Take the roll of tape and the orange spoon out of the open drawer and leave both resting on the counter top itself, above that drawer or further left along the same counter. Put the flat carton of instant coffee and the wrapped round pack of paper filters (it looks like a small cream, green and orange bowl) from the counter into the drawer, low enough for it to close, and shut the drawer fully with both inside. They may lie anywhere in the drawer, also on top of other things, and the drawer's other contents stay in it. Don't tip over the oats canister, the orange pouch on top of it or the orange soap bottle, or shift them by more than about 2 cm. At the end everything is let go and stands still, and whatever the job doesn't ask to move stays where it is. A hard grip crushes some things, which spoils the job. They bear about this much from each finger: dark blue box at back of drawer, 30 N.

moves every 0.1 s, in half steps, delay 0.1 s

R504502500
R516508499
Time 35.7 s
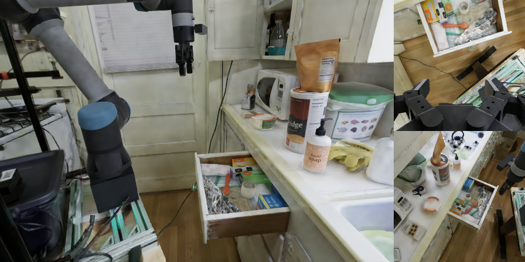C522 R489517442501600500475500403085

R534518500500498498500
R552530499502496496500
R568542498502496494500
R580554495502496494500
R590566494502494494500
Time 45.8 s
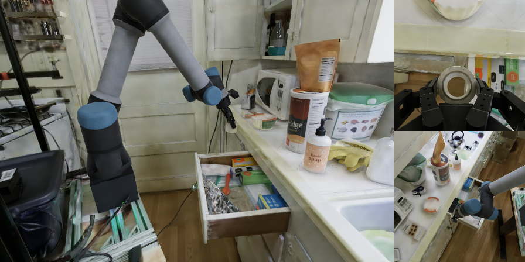C522 R538580498539592505513499401054

R407388642502498494490
R435426586
R470466538
R495490510
R502498502
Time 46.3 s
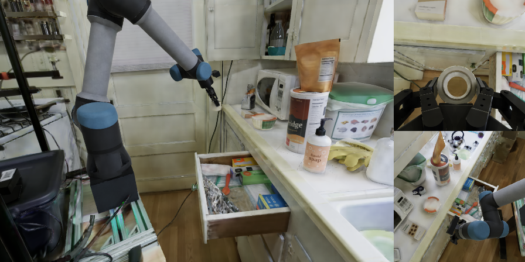C522 R525565517542591506514500401054

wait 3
R508498507
R524500525500498500490
R547502549
R571506574500496500490
R590510595500494500490
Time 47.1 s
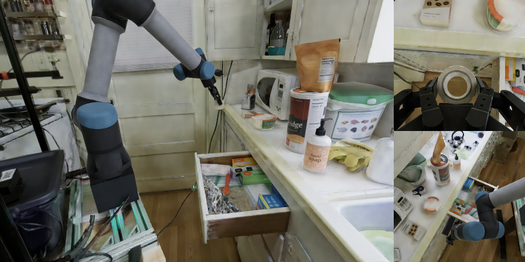C522 R532564524542591506515500401054

R601516610500492502490
R606526620500494502490
R604534622500494502490
R600544620500494500490
R591550617498492500490
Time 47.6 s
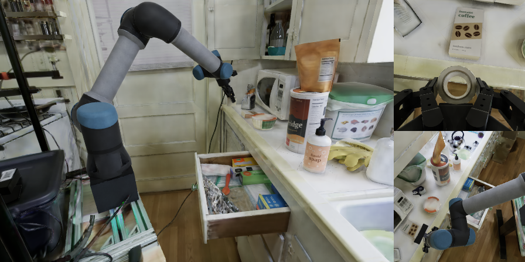C522 R556569550541591509520500402054

R581556609498492500490
R568556596498492502490
R555554581
R540550566500496502490
R527542548
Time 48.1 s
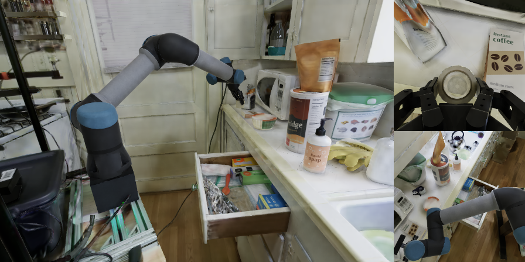C522 R572579571541591510524500403054

R514530529
R505520512
R498512502
R498508500
R498508500
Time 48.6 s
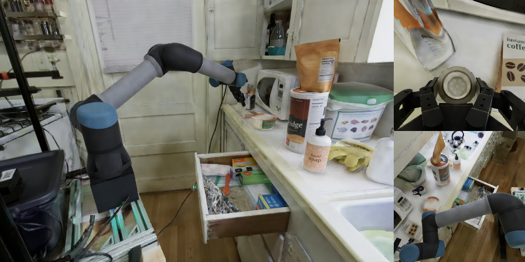C522 R574582575541591511525500403054

R498508500
R498508500
R498506500
R498504500
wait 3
R500504500
R500506500
R500508500
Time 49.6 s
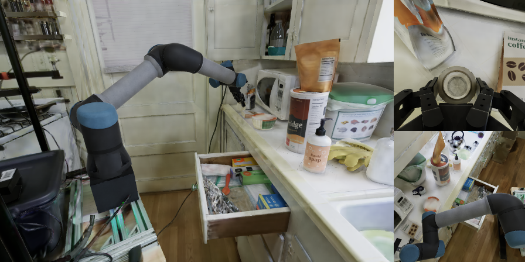C522 R574583575541591511525500403054

R500506500
R500506500
R500506500
R500506500
R500506500
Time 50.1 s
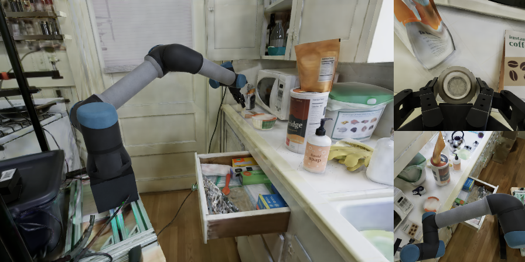C522 R574584575541591511525500403054

R500506500
R500508500
R500508500
R500506500
hold
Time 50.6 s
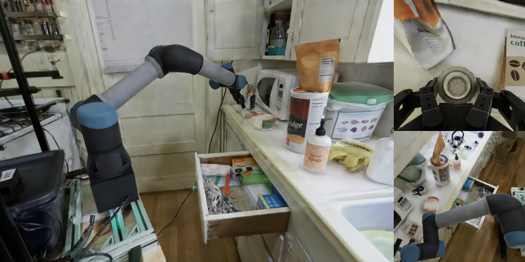C522 R574585575541591511525500403054

hold
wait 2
R500500500500498500530
R500500500500498500530
R500500500500500500530
R500498500500500500523
